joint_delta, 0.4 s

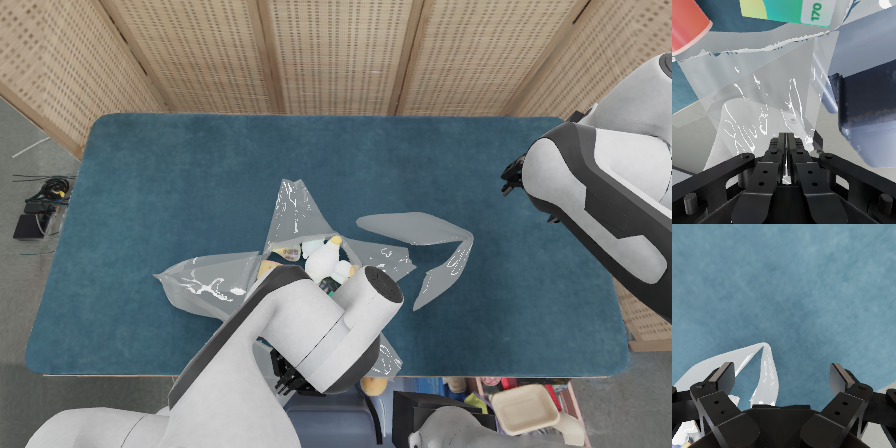R joints 10 -16 -18 -140 -6 124 -18, 440 -324 271, 0 0 -100, -52 -85 0, 85. L joints -2 -19 -53 -162 -19 106 -52, 88 102 134, -48 46 -75, -52 -83 -17, 2. Camera 139 16 881, 35 2 -94, 8 -100 1

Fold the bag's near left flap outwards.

L494494515496502543518544
